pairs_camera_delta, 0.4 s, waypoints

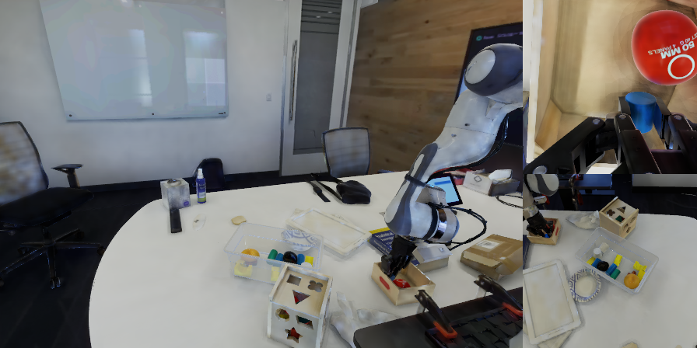R 445 351 929, -17 91 38, -91 1 -42, 27. Camera 669, 2 -94 -34

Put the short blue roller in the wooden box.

position x=+0 y=+0 z=-2 rotation rx=-0.2 ry=+0.1 rz=+0.2 grip=-27
